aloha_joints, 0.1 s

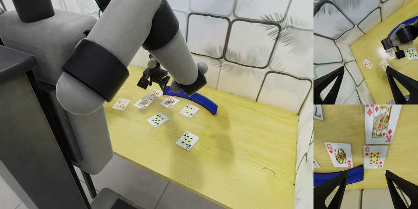R joints -33 11 -46 -80 -73 -37 -76, 489 23 69, 19 -2 -98, 14 99 1, 76. L joints -133 46 -118 -108 114 32 12, 407 154 402, 60 0 -80, -48 -80 -35, 89. Camera -262 -383 644, 68 37 -63, 48 -88 0
[-2.330, 0.796, -2.064, -1.889, 1.982, 0.554, 0.217, 0.99, -0.570, 0.192, -0.804, -1.392, -1.272, -0.652, -1.329, 0.84]

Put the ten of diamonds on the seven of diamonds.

[-2.329, 0.795, -2.066, -1.897, 1.985, 0.548, 0.225, 0.99, -0.566, 0.027, -0.777, -1.148, -1.437, -0.670, -1.210, 0.84]
